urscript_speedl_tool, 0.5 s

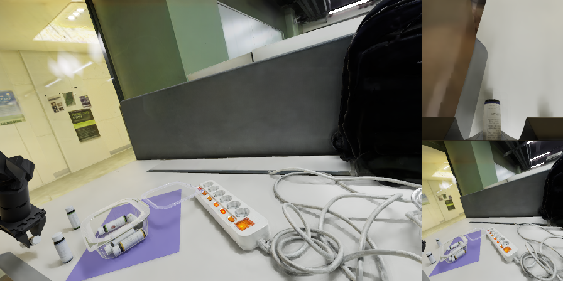R -576 285 489, -54 80 27, 33 -10 94, 20. Camera 329, -5 23 97, 97 22 0

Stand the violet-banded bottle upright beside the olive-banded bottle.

speedl(in_tool([0.016, 0.012, -0.016, 0.08, -0.40, -0.56]), a=5)
rq_move(255)
